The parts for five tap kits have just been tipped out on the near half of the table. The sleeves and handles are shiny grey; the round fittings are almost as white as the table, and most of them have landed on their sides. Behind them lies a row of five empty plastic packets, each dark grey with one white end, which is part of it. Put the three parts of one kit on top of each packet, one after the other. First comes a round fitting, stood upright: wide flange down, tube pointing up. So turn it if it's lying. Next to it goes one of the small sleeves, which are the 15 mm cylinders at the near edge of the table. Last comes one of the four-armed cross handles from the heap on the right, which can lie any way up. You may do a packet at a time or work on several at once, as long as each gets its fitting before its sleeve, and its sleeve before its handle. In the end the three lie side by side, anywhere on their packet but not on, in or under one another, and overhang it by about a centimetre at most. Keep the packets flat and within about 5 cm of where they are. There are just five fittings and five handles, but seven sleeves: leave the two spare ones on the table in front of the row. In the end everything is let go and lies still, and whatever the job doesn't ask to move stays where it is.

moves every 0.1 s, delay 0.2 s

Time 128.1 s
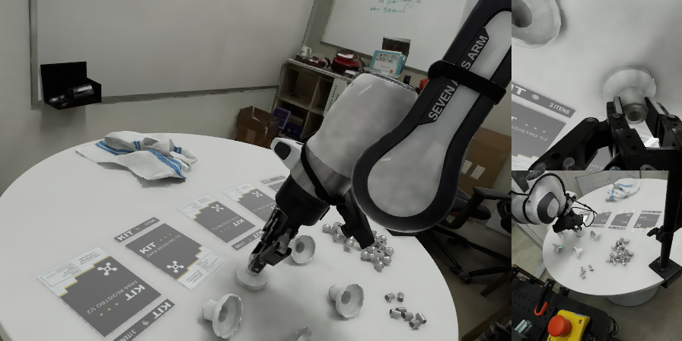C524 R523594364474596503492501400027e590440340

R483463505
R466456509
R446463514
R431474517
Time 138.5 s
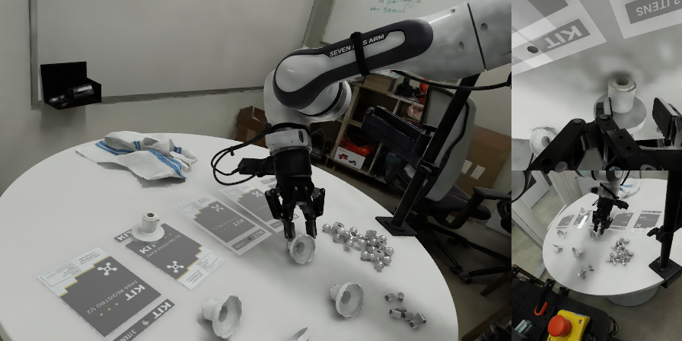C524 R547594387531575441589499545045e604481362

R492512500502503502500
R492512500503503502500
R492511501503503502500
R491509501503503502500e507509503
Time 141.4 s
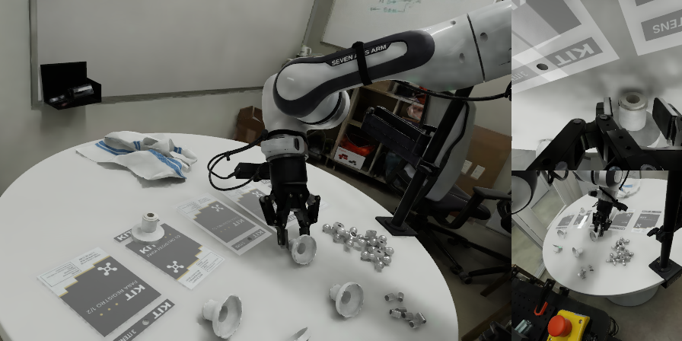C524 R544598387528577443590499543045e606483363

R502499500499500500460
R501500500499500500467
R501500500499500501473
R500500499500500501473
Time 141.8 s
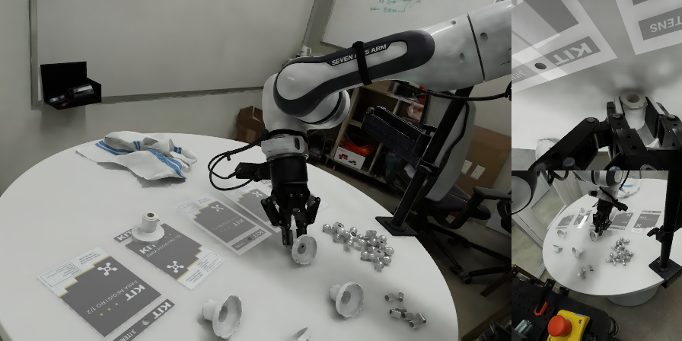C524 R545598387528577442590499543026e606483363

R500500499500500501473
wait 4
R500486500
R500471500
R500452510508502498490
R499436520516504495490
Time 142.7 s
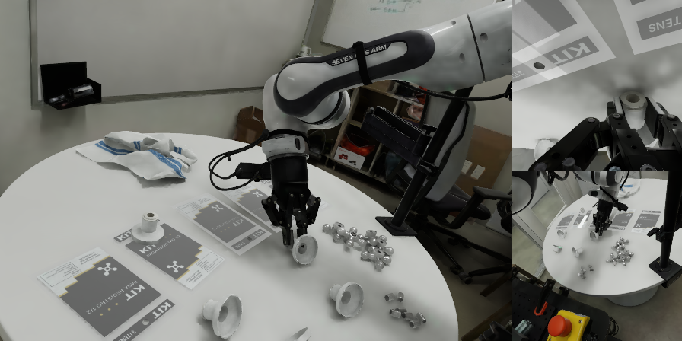C524 R545597387528577442590499543026e606481363

R499439534528508491490
R502448543537510488490
R505465548544511487490
R508477550546512487490
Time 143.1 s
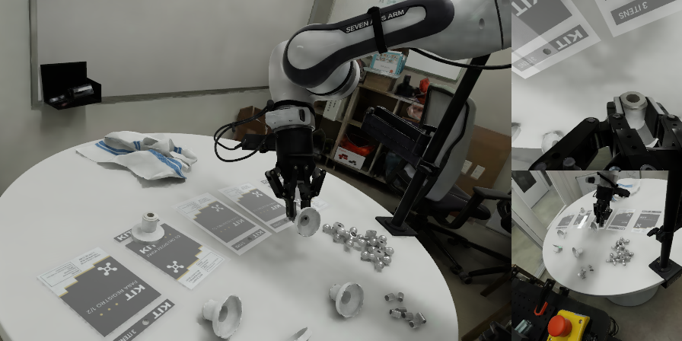C524 R542582398528586457593488536026e608468364

R508486550548513489490
R506489551548514491490
R503489552548514494490
R500489552548514497490
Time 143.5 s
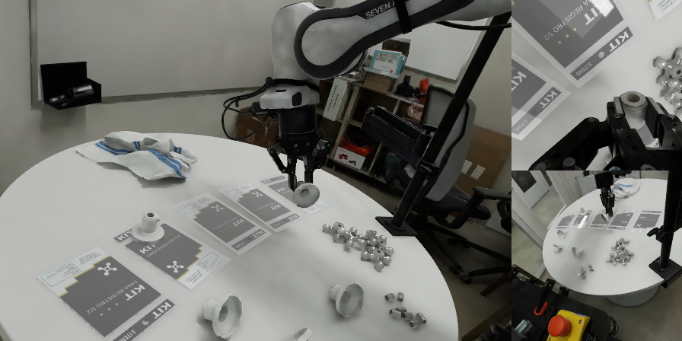C524 R544578414534594494593467514026e606455360

R497489552548513500490
R495489551547512502490
R494490550546511504490
R492491549546510506490
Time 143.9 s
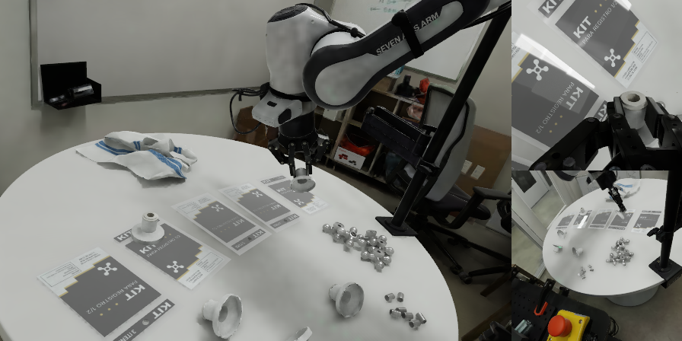C524 R546577432539586532592464485026e600452356

R490493549546508508490
R487498550546507510490
R483507551545505512490
R480514553545503513490
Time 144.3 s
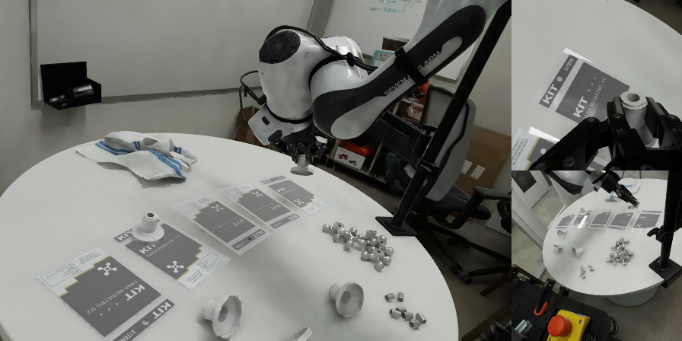C524 R548574447542566563590479463026e593455351

R479529542536501511490
R479541531528500509490
R479542519518499506490
R480537512513499505490
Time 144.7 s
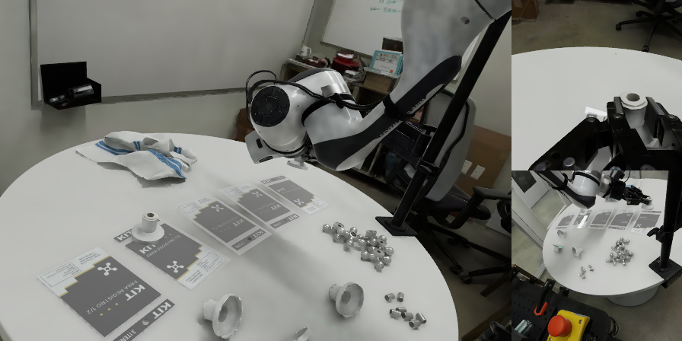C524 R548580459539544581590500456026e587468349

R481527508509499504490
R482518506508499504490
R483509504507499504490
R485503503506499503490
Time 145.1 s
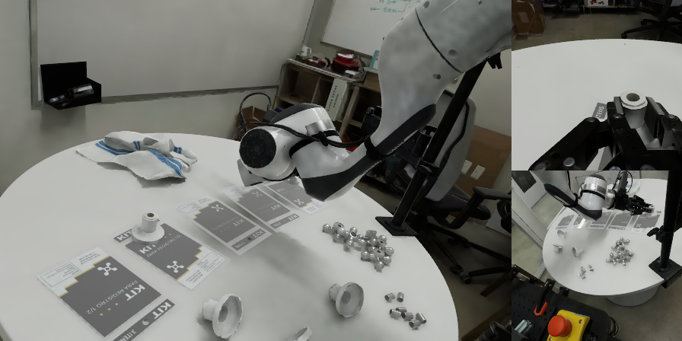C524 R546590461538540583590504457026e586482348

R487500502506499503490
R488499501505499503490
R489499500505500503490
R489500499505500503490
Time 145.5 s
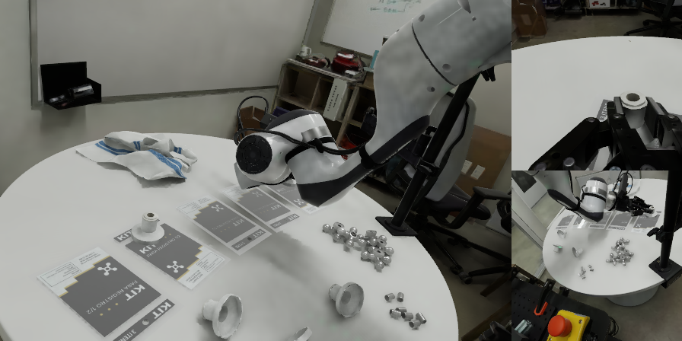C524 R545591462538540584590505457026e586486348

R491501498504500502490
R493502497
R497502498
hold
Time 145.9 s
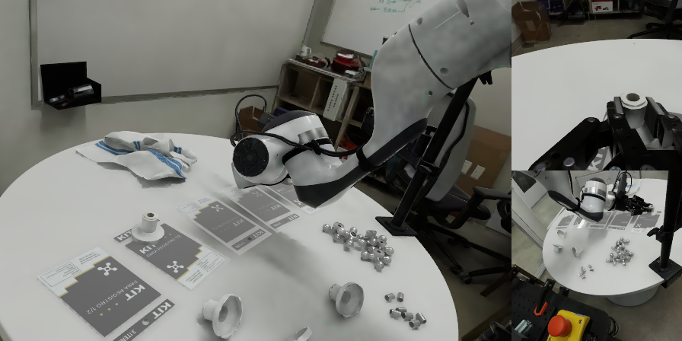C524 R543591462537537585590508458026e586488347

hold
hold
hold
hold
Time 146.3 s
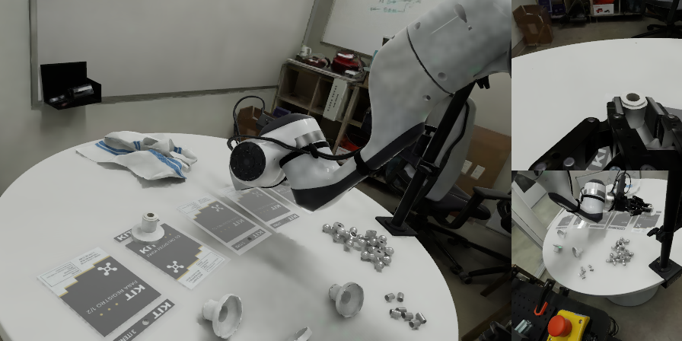C524 R542591462537536586590509458026e586489347

hold
hold
hold
hold
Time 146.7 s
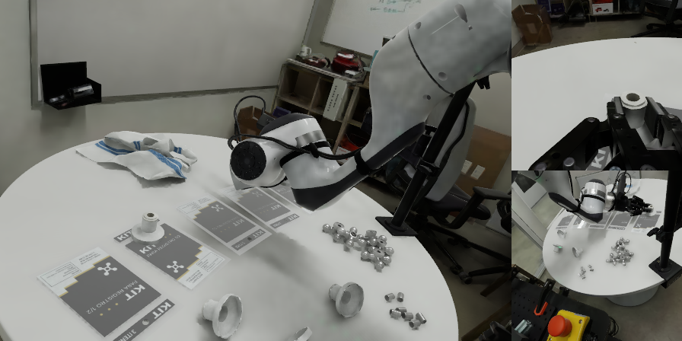C524 R543591462537537585590510457026e586489347

hold
R499499499499499500514
R500499500499499500512
R500499500499499500512
R500499499499500500507
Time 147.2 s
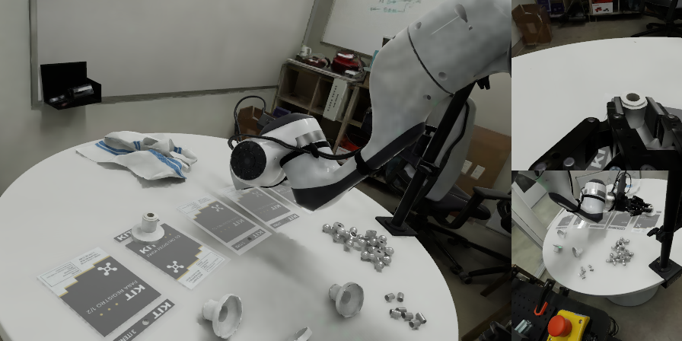C524 R543591462537537586590510457032e586489347

hold
hold
R501501498
R501501499
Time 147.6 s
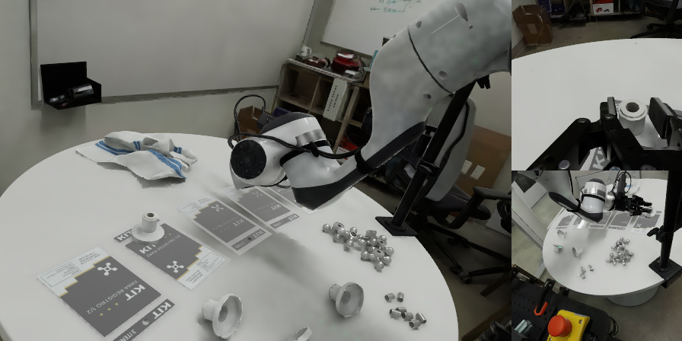C524 R542591462537537586590510457038e586489347

hold
hold
hold
R500489499
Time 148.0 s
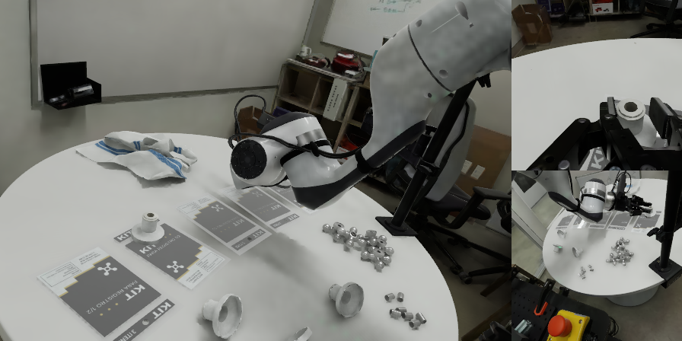C524 R543591462537537585590509457038e586488347

R500476499
R501468485490499497500
R503464471480499495500
R507473453469499492500
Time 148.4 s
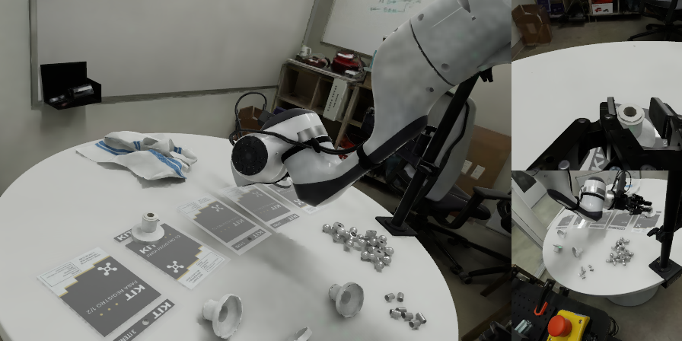C524 R543587462537538585590508458038e586482348

R511483441463499491500
R515492435459497491500
R517500433458496491500
R518504434458495492507
